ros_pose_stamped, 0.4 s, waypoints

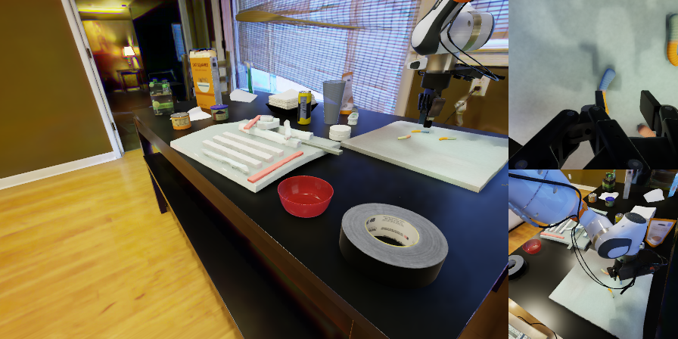R 475 -470 58, -2 2 -100, -64 77 3, 40. Camera 180 503 337, 71 -53 -46, -62 -78 -6
pose: {position: {x: 0.4751, y: -0.4700, z: 0.0582}, orientation: {x: 0.341, y: -0.940, z: -0.015, w: 0.005}}
gripper: {position: 0.0398}

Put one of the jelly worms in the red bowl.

pose: {position: {x: 0.4845, y: -0.4789, z: 0.0347}, orientation: {x: 0.343, y: -0.939, z: -0.002, w: 0.000}}
